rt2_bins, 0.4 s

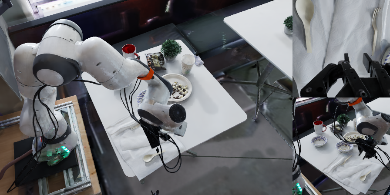R 457 -137 96, -5 33 -94, -10 94 33, 34. Camera 219 -604 1115, 21 54 -82, 93 -36 0

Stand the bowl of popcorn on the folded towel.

0 144 163 127 162 132 133 156
